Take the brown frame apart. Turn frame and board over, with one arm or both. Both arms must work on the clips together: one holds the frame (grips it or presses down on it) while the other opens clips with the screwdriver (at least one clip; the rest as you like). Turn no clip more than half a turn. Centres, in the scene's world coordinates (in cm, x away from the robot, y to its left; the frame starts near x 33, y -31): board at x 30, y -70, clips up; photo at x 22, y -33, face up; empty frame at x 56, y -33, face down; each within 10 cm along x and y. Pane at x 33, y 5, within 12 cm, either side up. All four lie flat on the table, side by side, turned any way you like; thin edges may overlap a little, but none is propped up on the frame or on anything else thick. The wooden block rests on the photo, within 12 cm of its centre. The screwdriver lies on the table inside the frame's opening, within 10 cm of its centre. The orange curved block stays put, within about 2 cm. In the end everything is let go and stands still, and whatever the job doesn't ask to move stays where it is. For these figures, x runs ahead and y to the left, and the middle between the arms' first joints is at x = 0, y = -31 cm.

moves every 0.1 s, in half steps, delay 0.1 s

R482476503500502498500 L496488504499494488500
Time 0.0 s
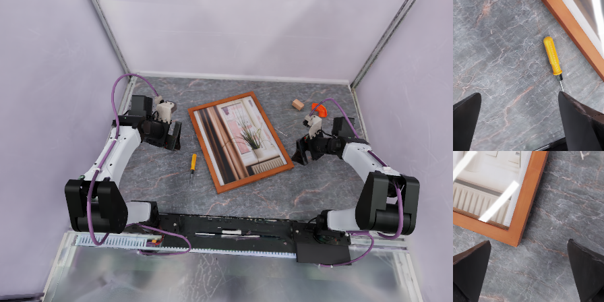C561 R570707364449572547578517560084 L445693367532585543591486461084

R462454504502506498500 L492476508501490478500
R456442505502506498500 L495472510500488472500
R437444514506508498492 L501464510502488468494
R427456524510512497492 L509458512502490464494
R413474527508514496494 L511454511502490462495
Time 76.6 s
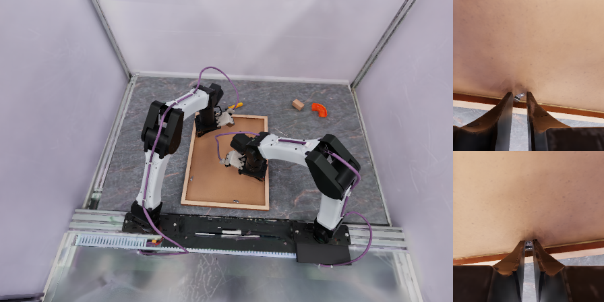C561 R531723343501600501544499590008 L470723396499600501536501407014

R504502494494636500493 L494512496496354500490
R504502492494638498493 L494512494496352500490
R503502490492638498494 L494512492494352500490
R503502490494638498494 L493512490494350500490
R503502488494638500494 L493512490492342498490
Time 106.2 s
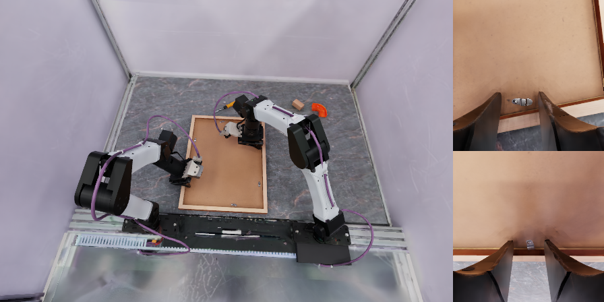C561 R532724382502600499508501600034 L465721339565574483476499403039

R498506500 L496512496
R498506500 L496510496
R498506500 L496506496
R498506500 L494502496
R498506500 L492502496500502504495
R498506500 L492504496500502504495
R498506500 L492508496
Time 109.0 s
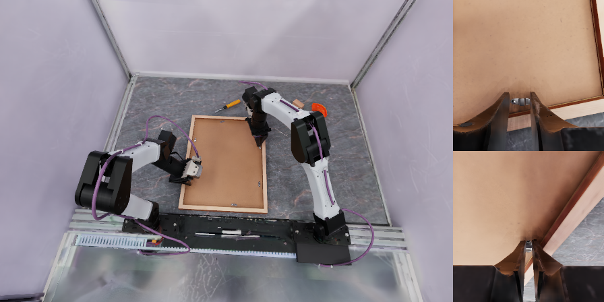C561 R534724384503600500598497517007 L465721339566573483476499403021

R499506490496534502494 L490512499502502506490
R497506490496518502494 L490512499500502508490
R497504490496510502494 L490512499500502508490
R497506490496508502494 L490512499502502508490
R497506490498506502494 L490512499502502508490
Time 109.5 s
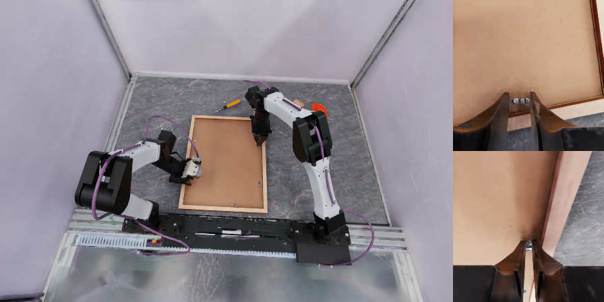C561 R534724384503600499600497498007 L465721339566573483476499403021

R497504490498506502494 L490512499500502508490
R497504490 L490512499500502508490
R497506490 L490512499500502508490
R497500490 L492504498502502508490
R497492490 L494498498502502508490
R497488490 L494492498500502508490
R497482490 L494486498500500508490
R497470490 L494476498500500508490
R496460492 L496466498500500506490
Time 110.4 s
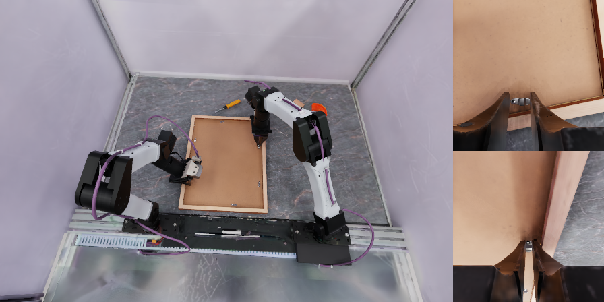C561 R534724384503600499600497497007 L465721338566573483476499403021

R498448494 L496452500502500506490
R500436494 L498440500
R502438496 L500448502
R504448496 L500462504
R506458494 L502474504
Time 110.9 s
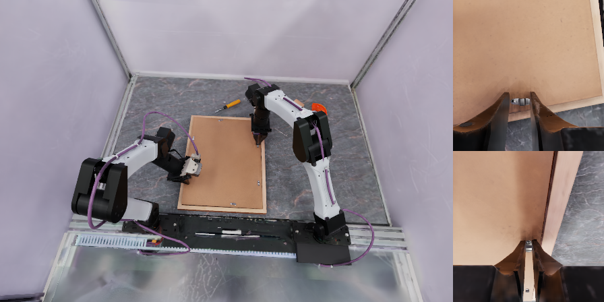C561 R533720384501600498600499496007 L464715338564574483477498403021

R506462494 L504480506
R506462496 L504480506
R506464498 L504480506
R504466500 L504484508
R502472500 L502488508
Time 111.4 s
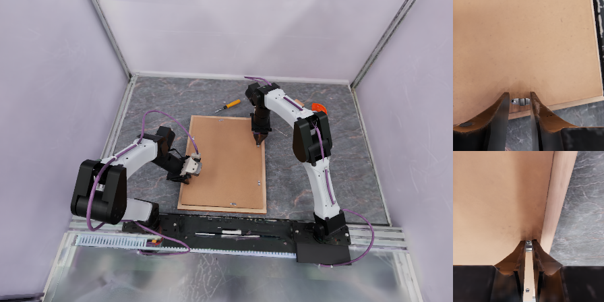C561 R533719383501600496600499495007 L464714337564575482476497403021

R502478500 L503494510
R500482502 L501498510
R500490502 L500500508
R498496502 L500502504
R496502502
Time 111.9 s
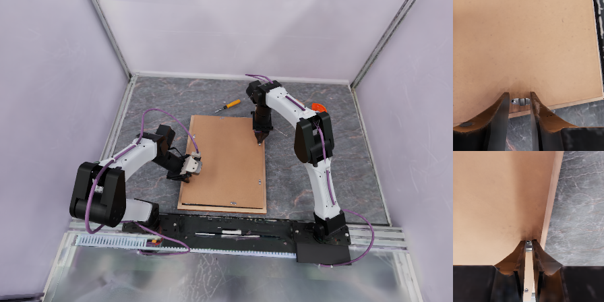C561 R534715383503600498600497495007 L464712338564575483476499403021

R496502502
R496502502
R496502502
R496502502
R496502502
R496502502
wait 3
R528498496 L530496496
R558494495 L560492494
R574490494 L576490491
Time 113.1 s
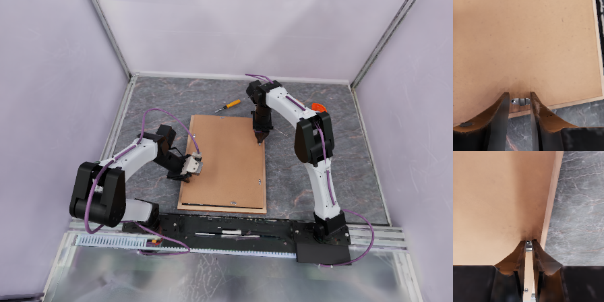C561 R535716383503600498600497495007 L465712338563576482474499403021

R584486497 L588484499500494496490
R586486501 L589482509500490496490
R582494499 L583482509498488498490
R584494499500494504494 L587482511496488498490
R588498499500494504494 L591484513496488498490
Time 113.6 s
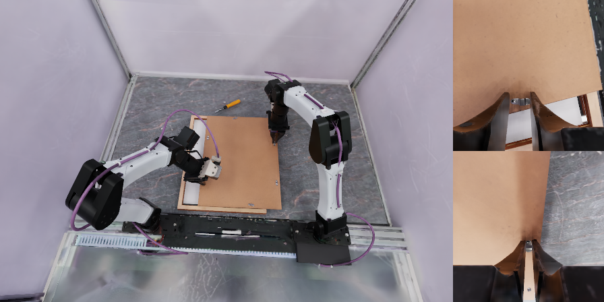C561 R551712381503600498600497494007 L482710335562576481470500405021

R586500497498494502494 L587488511496488498490
R588502495 L589490509496488498490
R588502495500494504494 L591492509498488498490
R586506493 L587492509498488500490
R590508495 L591494509498488500490
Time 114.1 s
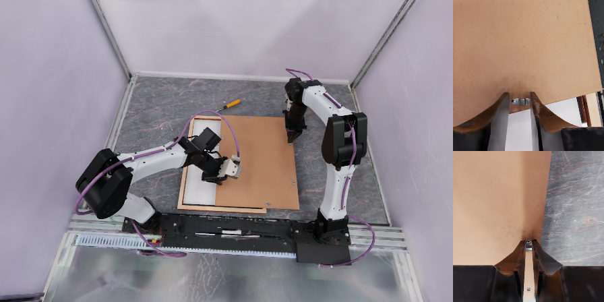C561 R566710380502600498600498494007 L497709334562576480471499404021

R590510495 L593498508498488500490
R584512495500494502494 L587500509498490500490
R588514493 L591502507498490498490
R590512493498494502494 L591502507498490498490
R586512493498494502494 L587500507498490498490
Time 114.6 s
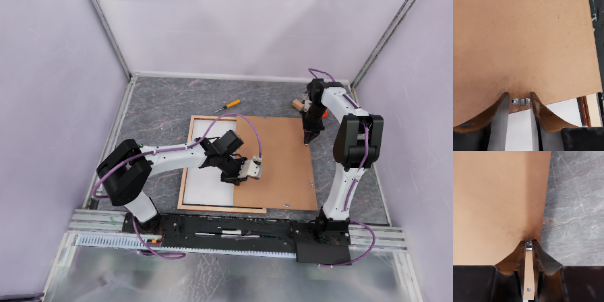C561 R583711379502600498600498494007 L513709333562576481471499404021

R590512491 L593500506498490498490
R591514489 L593502506498490498490
R585514489498494502494 L588502505498492498490
R587514489498494502494 L590502505498492498490
R589516489498494502494 L592502502498492498490
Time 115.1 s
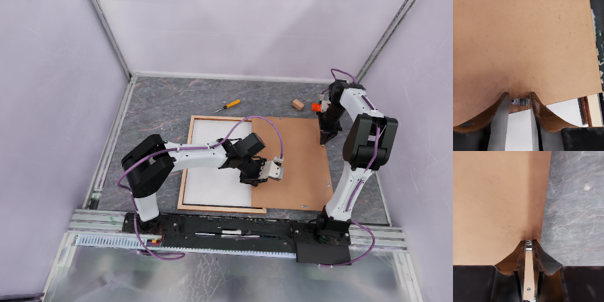C561 R599711378501600499600498493007 L530709333562576482472500404021

R584516491498494502494 L588502503498492498490
R586518493496494502494 L592502502496492498490
R588518495496494502494 L592502504496492498490
R582520497496494504494 L588502505496492500490
R583528489492494504494 L588504501496492500490
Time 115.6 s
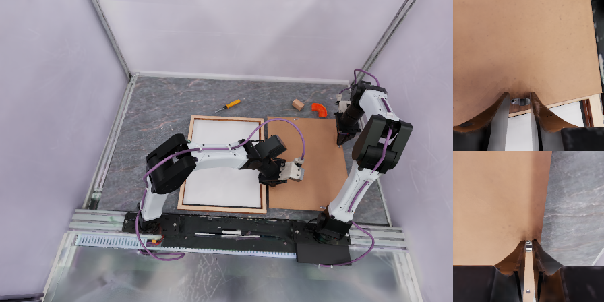C561 R618709378503600503600497493007 L549709332562576482472500404021

R585532483488494507494 L590504499496492500490
R579532483488494507494 L582504499496492500490
R581536483488494507494 L584508501498492500490
R583540481488496509494 L586512501498494500490
R571540482488496509494 L574512502498494500490
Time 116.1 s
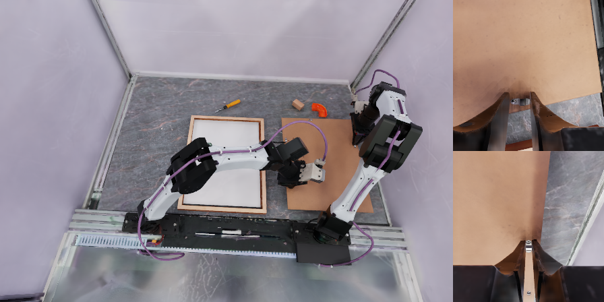C561 R634710377504600503600497494007 L565710331563576482473500404021

R551556481488496509494 L552530503498494500490
R529572480488496509494 L530544504498494502490
R513582483488494509494 L514554505498494502490
R509592485490496509494 L510564505
R505590484490496509494 L506560504
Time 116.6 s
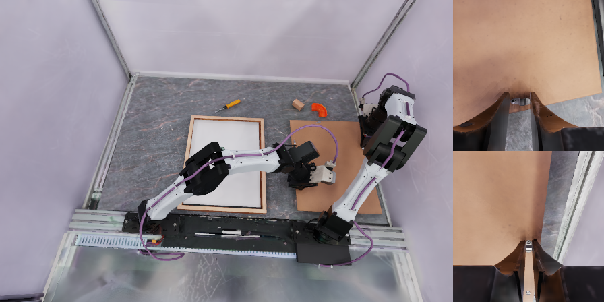C561 R641714377503600502600497495007 L572715331563576482473500404021

R503584484490498509494 L504554504
R503566484490500507494 L504540506
R503556484490500507494 L504530506
R503550484490500507536 L504524506500496500522
R501548482490500507536 L504522504498496500522
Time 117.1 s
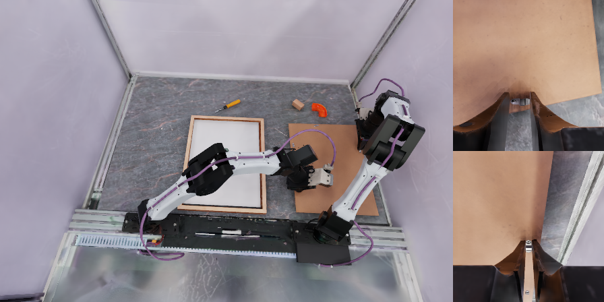C561 R641720377503600502600497496009 L572720331562576483474499403022

R503548482490500507531 L504522504500496500520
R503548482490500507500 L502522504
R503544482490500507500 L498522502
R503534484492500504500 L496520500
R506514492 L494514500
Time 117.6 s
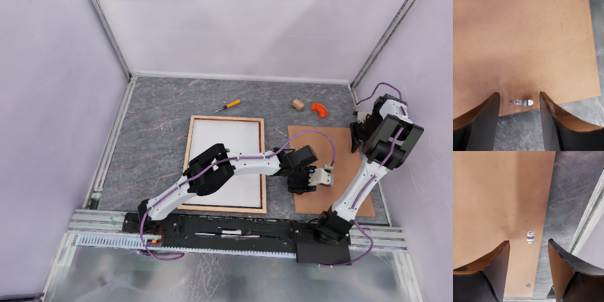C561 R640726374499600497600501496042 L573722331563576484476499403042

R492454506506496500500 L496468504
R479408511508494502500 L496422508500500498500
R458388537520484505500 L489388523498498496500
R444368561532478506500 L486356541499498490500
R439376580542472505500 L474368562499496486500
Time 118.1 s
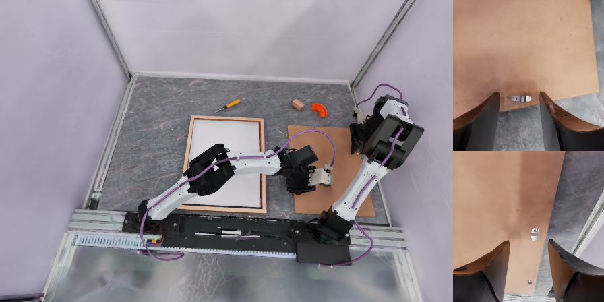C561 R638722374496600498600504498042 L572720331561578483476498403042

R435396582542472505500 L463384580499496482500
R441422578539472508500 L459406591499496478500
R460442561530480506500 L466432564501502482500
R462444562532480504506 L469446558501504482500
R462438570536480504506 L473446558503506480500
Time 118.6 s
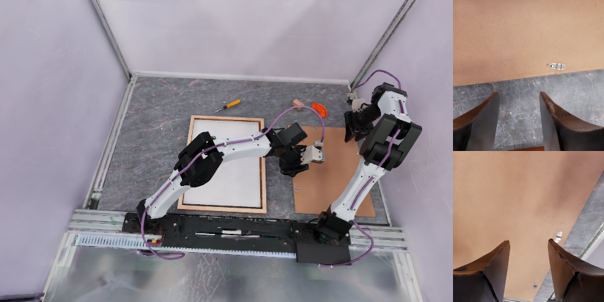C561 R629713383488599512599510512043 L565712347565575487485496401042

R455434581540476504500 L474438566503506476500
R460434572538480502500 L481430555505508476500
R458428577540480502500 L478424569506504474500
R459424579542480501500 L476426570506506474500
R453422583544476503500 L472428576504506474500
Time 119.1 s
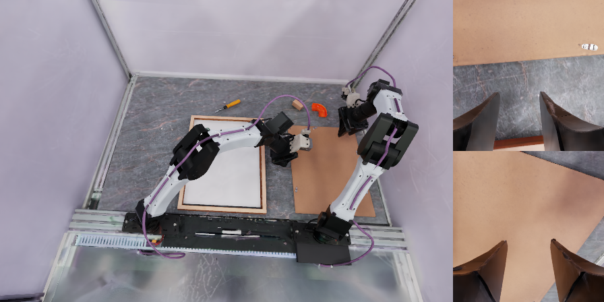C561 R623712391482596521596514523047 L559713359568572488488495401042

R458424573540480502500 L481430555505508476500
R455422577542478503500 L478434561507506476500
R455420581544478503500 L478436563507506476500
R449418587546476505500 L472438574507506476500
R455420579542480503500 L479442553505508478500
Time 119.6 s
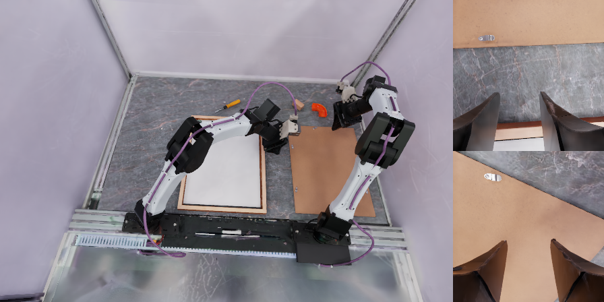C561 R617711399474592531593515534047 L553711372574567490490495401042

R447422585544478503505 L476446564505506478500
R441428592544478505505 L478448569505506478500
R434430600546476505500 L477450578507504478500
R443434590540480506500 L486456561505506480500
R439444592540478506500 L476470564503506482500
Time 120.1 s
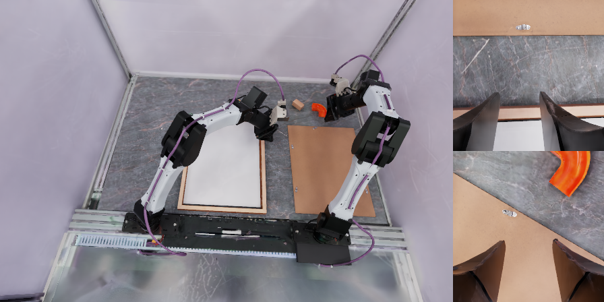C561 R608706411466584543588511546052 L546706387580560494494497400042

R435458594539478508500 L476476564501506484500
R428470600537476508500 L470476574503506482500
R433472586533480508500 L475474558501506484500
R431472586533480508500 L469480558501506486500
R433468584533482508500 L471482556499506486500
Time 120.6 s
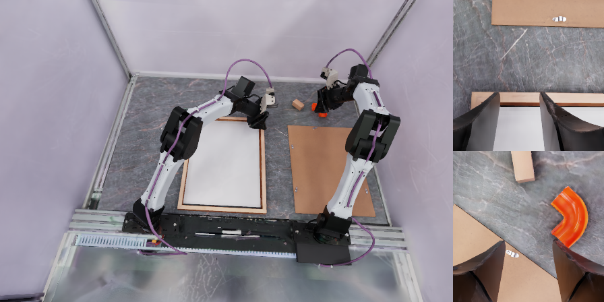C561 R599707422459577549582508556052 L540707401584555497498497400042

R437466588533482508500 L473486556499506486500
R441468580530484506500 L478488541499508488500
R446474565524488507500 L478496531500508492500
R455476553520492505500 L483496523500510492500
R463476550518494505500 L489496515500510492500
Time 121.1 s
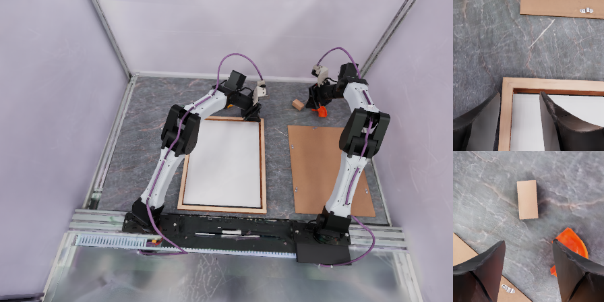C561 R593709430454572552578505562052 L536709410586551498499497400042

R467474546516496505500 L491496511500510494500
R469474544516498505500 L488496509500508494500
R466472540514498503500 L489490511502508494500
R466470538514496503500 L488490509502508494500
R466474538514496503500 L491488511502508494500
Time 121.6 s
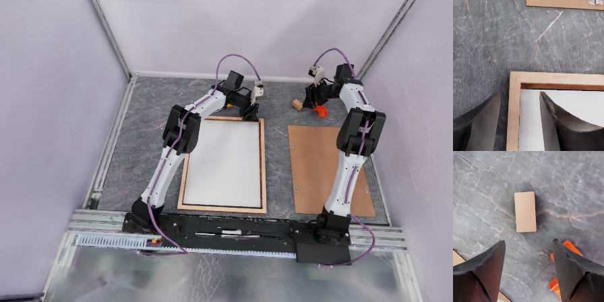C561 R590712433453570553578504563052 L535712413586551497498497400042

R470474536514498503500 L491490511502508494500
R474470534514498503500 L494486504502508494500
R476466531514498503500 L494484500502508494500
R478466527512498503500 L496480498502508494500
R477468525512498503500 L496478498502508494500
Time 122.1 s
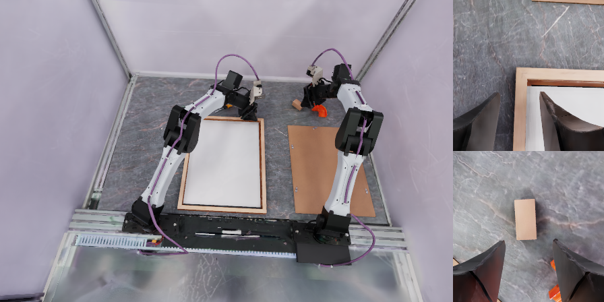C561 R590713435453570554578504563052 L534714415586551497498497400042

R475468526510498503500 L496478498502508494500
R477468525510498503500 L496478498500508494500
R479470523510498503500 L496480498500506494500
R485476515508498502500 L498488498500504496500
R492488506 L498498494
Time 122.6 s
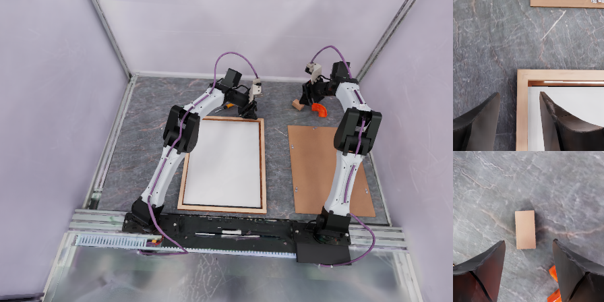C561 R587710437452568556577502563052 L534711415587549495496498400042

R500492502 L500500494
R502494502 L500500496
R502494500
R502494500
R502496500
R502496500
R502496500
